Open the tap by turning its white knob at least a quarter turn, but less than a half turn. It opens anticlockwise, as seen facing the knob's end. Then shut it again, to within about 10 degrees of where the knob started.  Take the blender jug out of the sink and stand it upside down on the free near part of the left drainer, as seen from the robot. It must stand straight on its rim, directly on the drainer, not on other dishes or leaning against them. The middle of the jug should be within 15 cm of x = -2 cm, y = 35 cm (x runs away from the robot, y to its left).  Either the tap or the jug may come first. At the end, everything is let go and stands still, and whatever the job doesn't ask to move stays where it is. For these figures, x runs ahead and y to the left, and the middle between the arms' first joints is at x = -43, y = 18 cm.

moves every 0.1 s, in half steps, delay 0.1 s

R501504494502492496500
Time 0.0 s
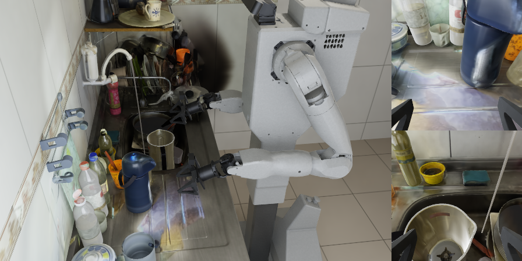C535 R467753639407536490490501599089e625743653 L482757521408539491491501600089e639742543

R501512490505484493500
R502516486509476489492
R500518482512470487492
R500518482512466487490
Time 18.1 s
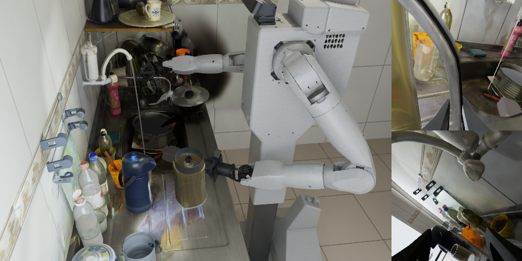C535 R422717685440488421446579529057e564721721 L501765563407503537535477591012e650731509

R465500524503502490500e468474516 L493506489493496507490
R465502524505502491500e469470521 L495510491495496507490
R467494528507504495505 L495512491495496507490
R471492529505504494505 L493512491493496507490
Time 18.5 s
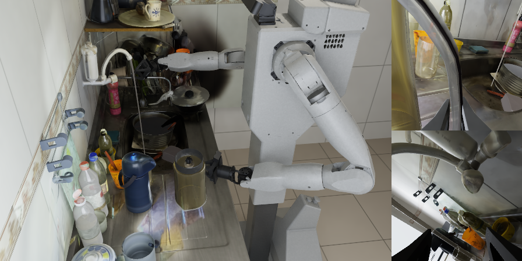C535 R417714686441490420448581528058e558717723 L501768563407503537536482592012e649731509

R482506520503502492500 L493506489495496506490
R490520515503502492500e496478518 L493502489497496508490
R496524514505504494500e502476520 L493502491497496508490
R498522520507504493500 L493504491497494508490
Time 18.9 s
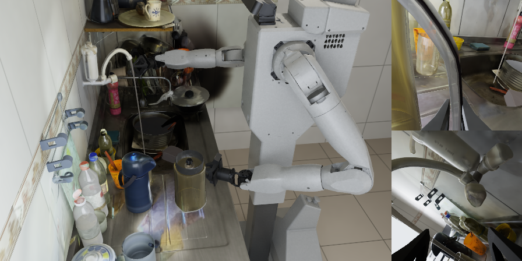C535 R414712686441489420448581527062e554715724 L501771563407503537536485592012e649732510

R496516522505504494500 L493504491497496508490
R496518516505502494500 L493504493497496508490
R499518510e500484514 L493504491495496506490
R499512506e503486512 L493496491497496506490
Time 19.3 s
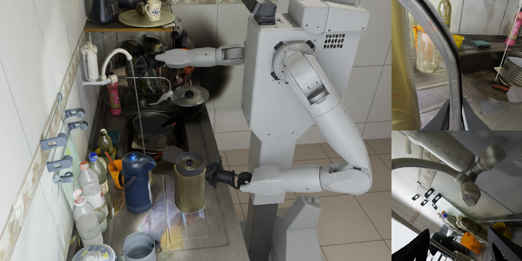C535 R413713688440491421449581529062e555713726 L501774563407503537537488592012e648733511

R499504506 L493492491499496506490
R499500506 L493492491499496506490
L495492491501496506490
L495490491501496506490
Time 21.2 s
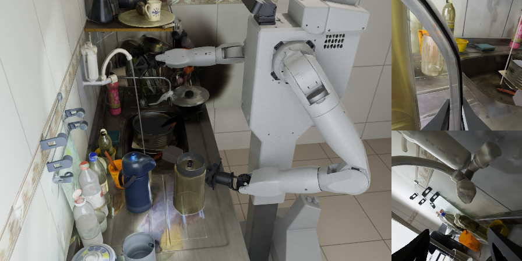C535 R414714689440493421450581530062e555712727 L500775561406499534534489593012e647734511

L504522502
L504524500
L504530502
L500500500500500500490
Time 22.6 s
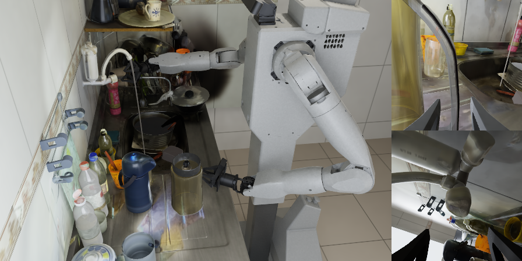C535 R404718677439493421469594516062e546716720 L506773559406495535535491593032e651731510

R466480482491500493500 L552490486
R469488470493500493500e469490492 L542482489
R474494463493498493500e472486497 L533478490
R481498472496498496500 L529486491e514470461
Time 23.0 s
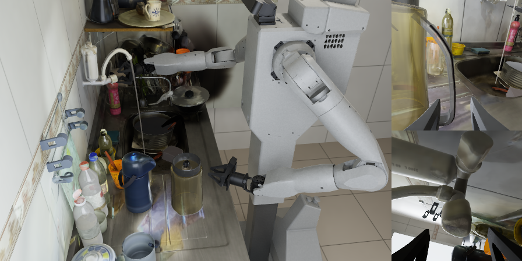C535 R398717672439493421476597510062e540714718 L515769556407495536536491593032e658723505

R479486492496500498500 L527492493e507472458
R485488490 L521496496
R490492483e487488505 L512504497
R490496483e487486507 L508508499
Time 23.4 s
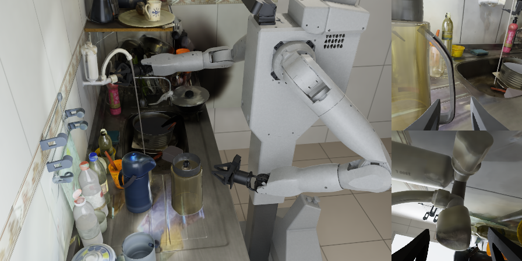C535 R395716670439493421478597508062e537713717 L518765555407496536536491593032e659719499

R489494487 L504508498e491494475
R487488494 L504508500e487494468
R487492490 L506508503
R491496493 L502506498
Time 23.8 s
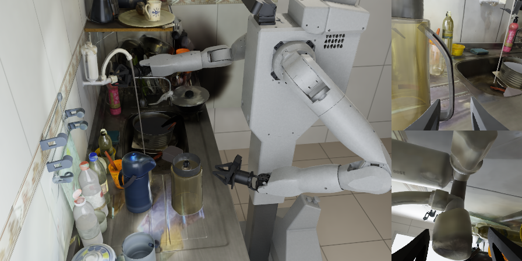C535 R394716667440493421479597508062e535712717 L519766555407496535535491593032e659718496

R497496494498500500465e496492504 L502508498
R499498494500500500465e499492506 L502506502e492498483
R500500498502500500479 Le492496483
R498506500506500499488
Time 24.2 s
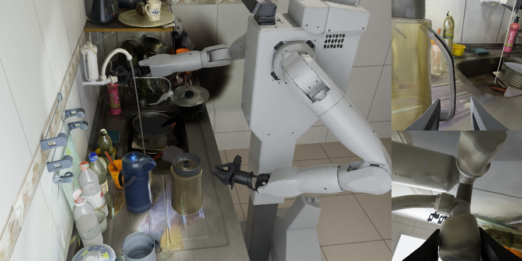C535 R393714666440490421478597504039e534711717 L519766555406497535535490593032e658718495

R498506500504500498488
R498506500504500498488
R498506500
R498504500
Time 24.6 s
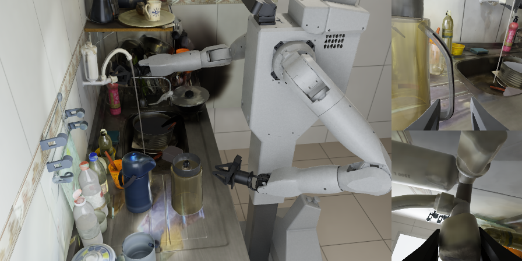C535 R393714666440491421478597505039e534711717 L519766555407497535535490593032e658718494

R500506500
R500504500
R498506500
R498504500
R500504500
R500504500
R498504500525504531490
R498504500549508562490
R498504502561508579490
R500504502542506555490
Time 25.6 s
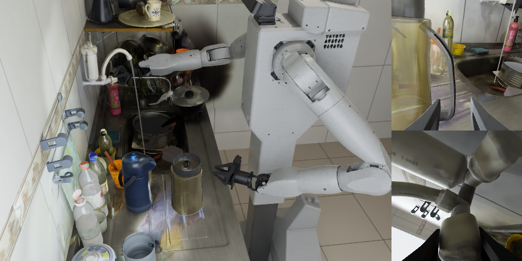C535 R393714666440491421454585526039e534710718 L519766554406497535535490593032e657718494

R500502504546506560490
R498502502560508577490
R498502502567508584490
R498502504567510584490
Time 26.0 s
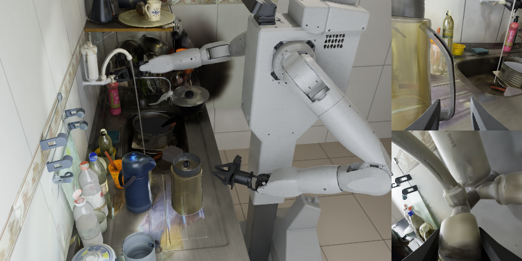C535 R393715666440491420426544551039e534707720 L519766554406497535535490593032e657718494

R498502504567510586490e502500500
R498502504563508582490e500504498
R498502500539504551490
R500504500540504555490
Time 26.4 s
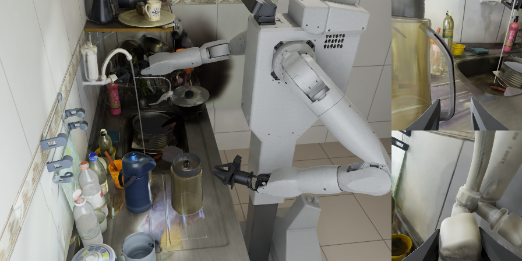C535 R393715666440493420427462558039e533706721 L519766554406497535535490593032e657718494

R500504502528504537490
R500502502510502515490
hold
hold
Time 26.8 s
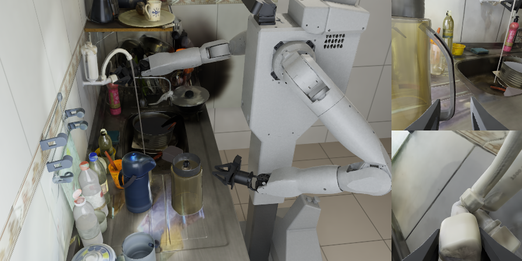C535 R393715666440493420440439551039e533706722 L519766554406497535535490593032e657718494

hold
hold
hold
R498502502474498465490
R498500502449496434490
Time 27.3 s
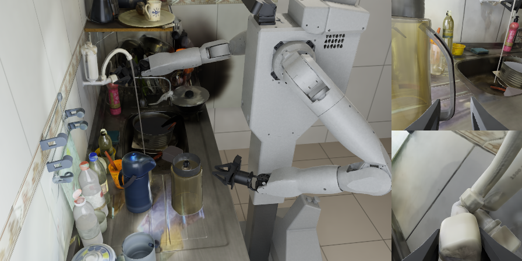C535 R393715666440493420436444553039e533706721 L519766554406497535535490593032e657718494

R498500502437494416490
R498504500434492410490
R498506500435492414490
R500506500460496445490
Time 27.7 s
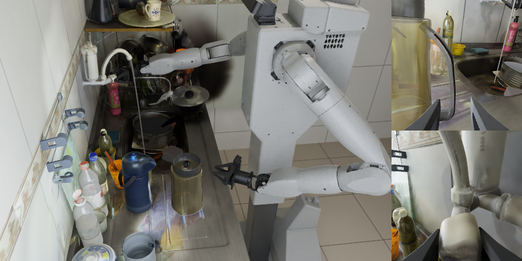C535 R393715666440492420420503560039e534707721 L519766554406497535535490593032e657718494

R500508500460496445490e504522482
R498506502448494430490e502528478
R498506498460496447490
R500508498458496445490
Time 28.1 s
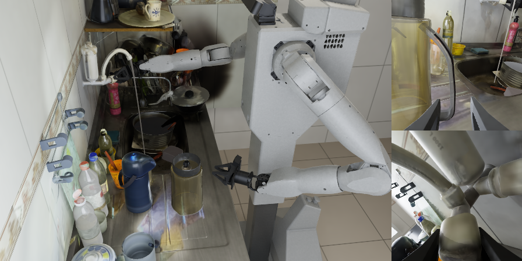C535 R393714666440492420435563543039e534710718 L519766554406497535535490593032e657718494

R498504502442494425490
R498506500435494414490
R500508498463496452490
R500506498484500480490
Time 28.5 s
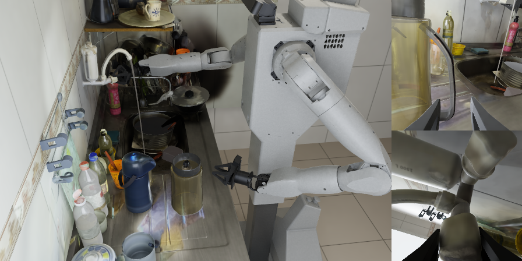C535 R393714666440492420473596510039e534714715 L519766554406497535535490593032e657718494

R498504500
R498504502
R498504502
R498504502
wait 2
R500502502502502502523
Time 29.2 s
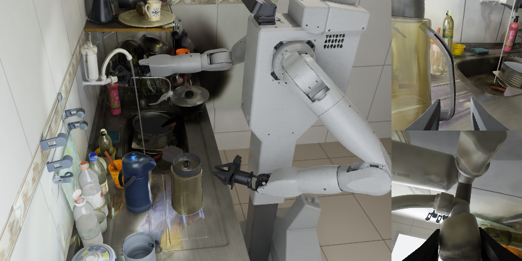C535 R393714666440492420479598506039e534715714 L519766554406497535535490593032e657718494

R500502504502502502523
R518502522500500500516
R532498536e527470547
R526498533e523466547
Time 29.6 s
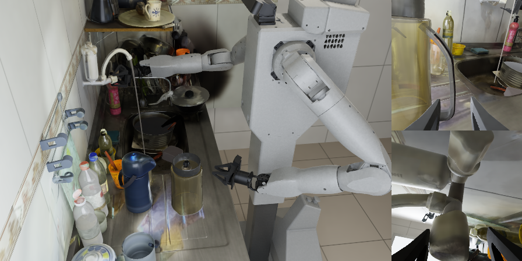C535 R394717668439493421480598507060e536715715 L519766554406497535535490593032e657718494

R522492541
R520486534
R523494525
R518498518
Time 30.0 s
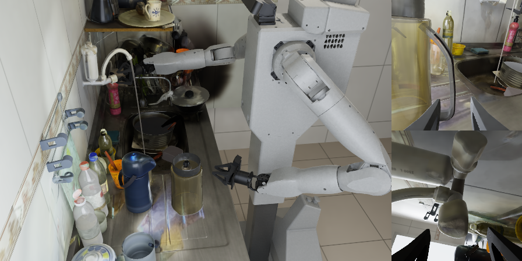C535 R398716674438493421479598508060e540711721 L519766554406497535535490593032e657718494

R515494514e509478523
R513488512e507476523
R510488515
R508484515
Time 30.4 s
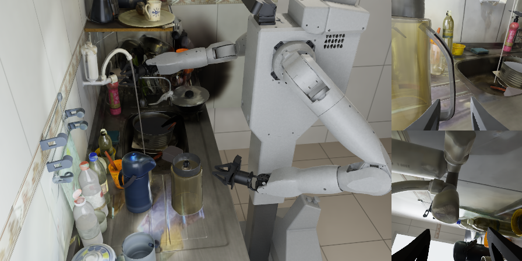C535 R402719677439495421481598508060e543708725 L519766554406497535535490593032e657718494

R511484511
R511490509
R509492509
R505488507
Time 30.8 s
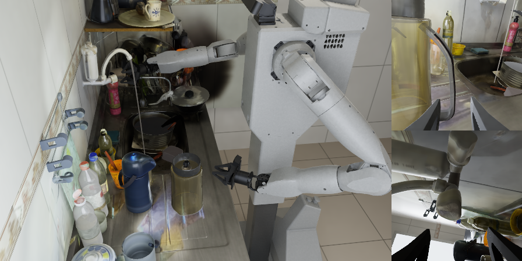C535 R403719679439495421480598509060e544707726 L519766554406497535535490593032e657718494

R502486502e499488508
R502486500
R502488502
R500484500
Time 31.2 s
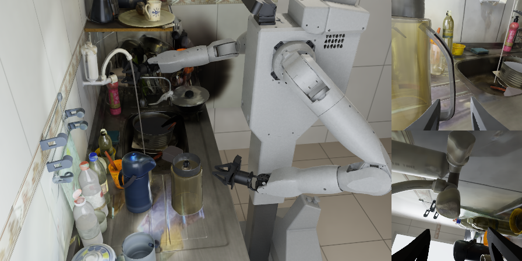C535 R403719680438495421481598508060e544706727 L519766554406497535535490593032e657718494

R500484500
R500490498
R500492500
hold
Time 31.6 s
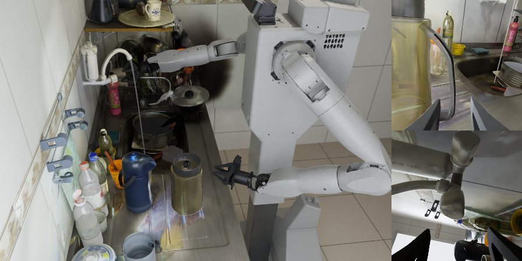C535 R403718680439494421480598508060e544705728 L519766554406497535535490593032e657718494

hold
hold
hold
hold
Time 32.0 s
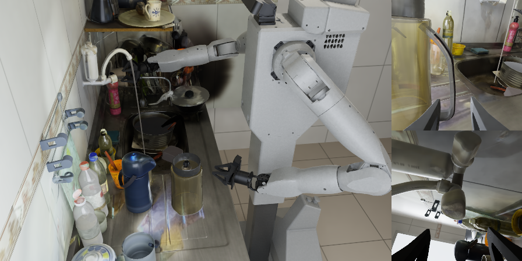C535 R403717680439494421479598508060e544705728 L519766554406497535535490593032e657718494

hold
hold
hold
hold
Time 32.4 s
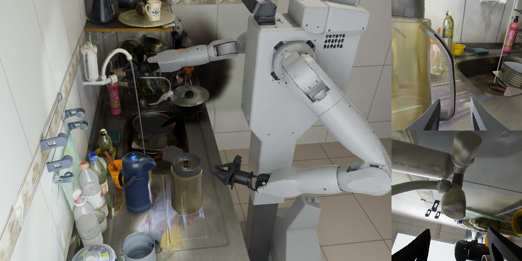C535 R403717680439493421479598508060e544705728 L519766554406497535535490593032e657718494

hold
hold
hold
hold
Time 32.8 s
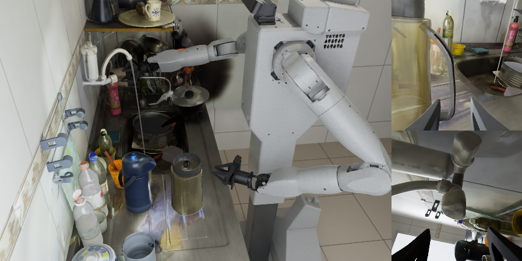C535 R403717680439493421479598508060e544705728 L519766554406497535535490593032e657718494

done
